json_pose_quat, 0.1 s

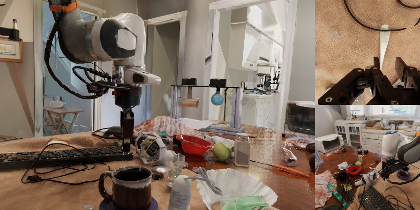R 505 90 81, -1 0 -100, 51 86 -1, 27. Camera 173 -394 249, 67 73 -9, 74 -67 4
{"arm": {"position": [0.505, 0.090, 0.081], "rotation": [0.006, -0.263, -0.965, 0.002], "gripper": 0.027}}

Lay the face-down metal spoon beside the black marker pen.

{"arm": {"position": [0.517, 0.089, 0.071], "rotation": [0.000, -0.280, -0.960, 0.002], "gripper": 0.028}}
